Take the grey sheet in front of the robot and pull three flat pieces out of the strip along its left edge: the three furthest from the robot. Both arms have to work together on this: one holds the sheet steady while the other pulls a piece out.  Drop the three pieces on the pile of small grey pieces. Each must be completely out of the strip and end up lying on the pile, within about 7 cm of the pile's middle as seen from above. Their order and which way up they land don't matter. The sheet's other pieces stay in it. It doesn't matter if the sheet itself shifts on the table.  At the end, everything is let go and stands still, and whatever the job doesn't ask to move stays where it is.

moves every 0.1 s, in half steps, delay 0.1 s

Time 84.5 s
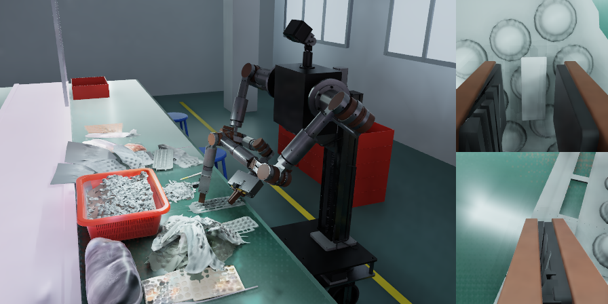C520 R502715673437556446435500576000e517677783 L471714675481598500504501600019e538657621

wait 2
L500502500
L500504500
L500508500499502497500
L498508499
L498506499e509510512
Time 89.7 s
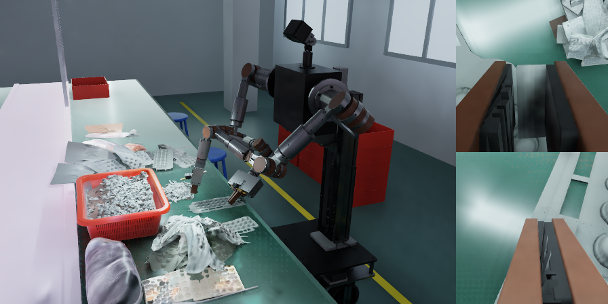C520 R502715673437556446435500576000e517677783 L460706686475597506505495600012e534651630

R502502501 L441488560511502510500
L441494560511502510500
L451500548508500507500e482454534
L463502540506500506500e484456528
L474502525
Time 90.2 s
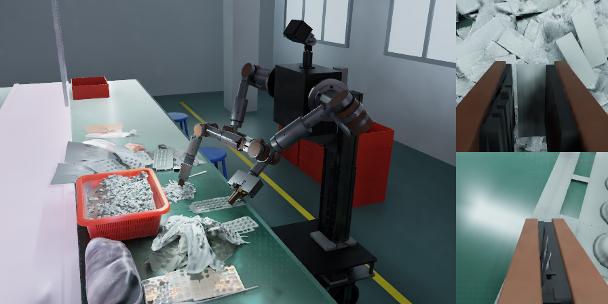C520 R502715673437556446435500576000e517677783 L445704701467593516507485599012e530641640

L486500516
L493498508
hold
hold
hold
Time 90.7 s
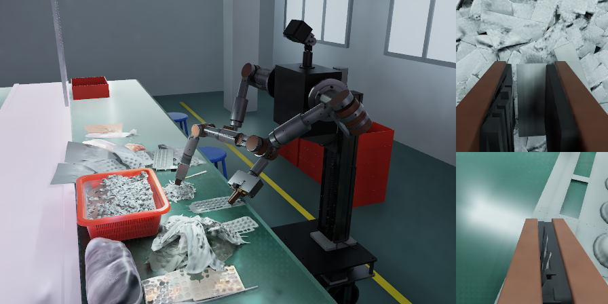C520 R502715673437556446435500576000e517677783 L442705703466592517507485599012e528637643

R500498500 L500498500502500501521
R500494500 L500498500502500501521
R502478505500500500532 L501480496500500500505
R502464507500500500532 L505462493
R510450527499498502516 L512446477
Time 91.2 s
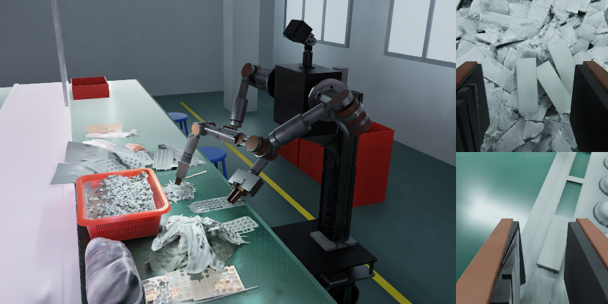C520 R503713674438557447435500576024e517677784 L442702704466592517507485599033e528637642

R515442552 L523438464
R514460550 L522454461
R515476541 L518472466
R507490524 L510488482
R501498504 L502496494
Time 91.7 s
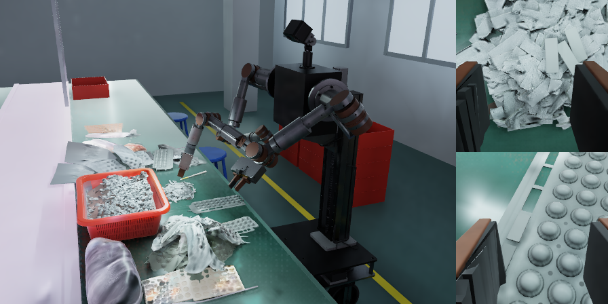C520 R506702685438557446435500576032e514679789 L447689696465592517507485599033e527640632

hold
hold
hold
hold
hold
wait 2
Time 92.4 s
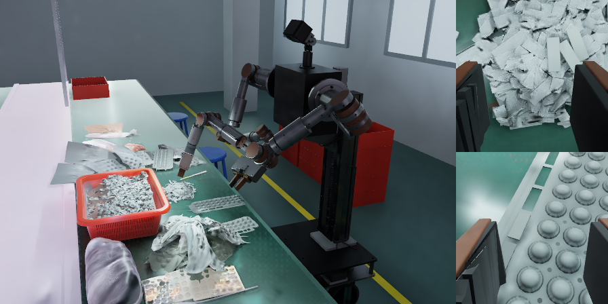C520 R507702685438556446435500576032e514679789 L447689695465592517508485599033e527640631

hold
hold
hold
hold
hold
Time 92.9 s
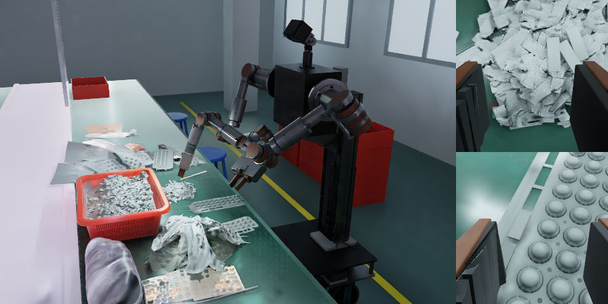C520 R507702685438556446435500576032e514679789 L447689695465592517508484599033e527640631

hold
hold
hold
hold
hold
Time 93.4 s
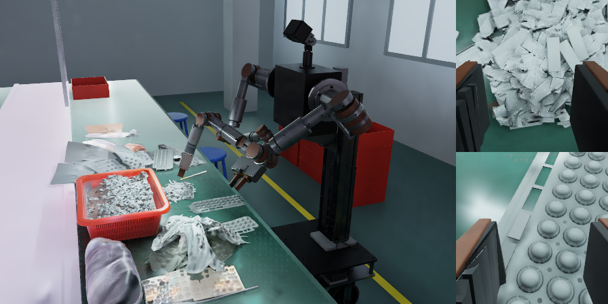C520 R507702685438556446435500576032e514679789 L447689695465592517508484599033e527640631

done
